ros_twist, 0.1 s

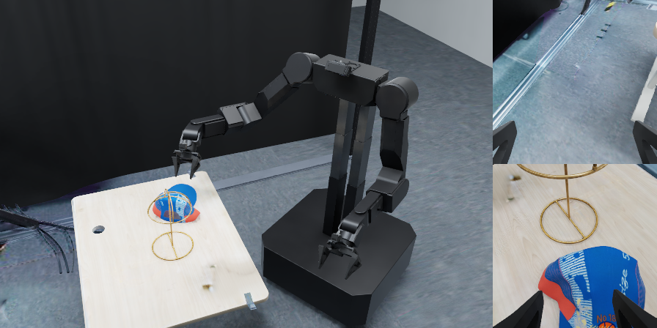R 633 -406 172, 70 36 -62, 47 -88 3, 58. L 603 275 61, 83 10 -54, 2 -99 -15, 99. Base. Camera 1698 779 1302, -64 -52 -56, -63 78 0

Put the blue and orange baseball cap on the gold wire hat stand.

right_twist: {linear: {x: 0.018, y: -0.059, z: -0.011}, angular: {x: 0.01, y: 0.07, z: 0.11}}
right_gripper: {position: 0.058}
left_twist: {linear: {x: 0.000, y: 0.000, z: 0.000}, angular: {x: 0.00, y: 0.00, z: 0.00}}
left_gripper: {position: 0.099}
cmd_vel: {linear: {x: 0.000, y: 0.000}, angular: {z: 0.00}}
